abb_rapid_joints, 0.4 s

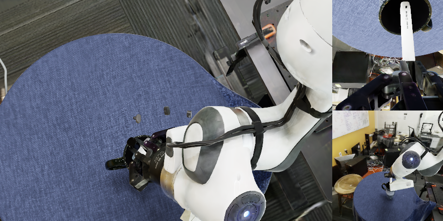R joints 9 10 5 -135 -60 135 125, 526 21 252, 26 -56 -79, 90 43 0, 16. Camera 543 178 1288, -9 -19 -98, -90 44 0
MoveAbsJ [8.9,9.9,5.2,-135.3,-60.4,134.6,125.1], vmax, fine, tool0;
g_MoveTo 15.7;

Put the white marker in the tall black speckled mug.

MoveAbsJ [11.0,19.3,5.0,-133.3,-69.8,133.8,137.4], vmax, fine, tool0;
g_MoveTo 0.3;
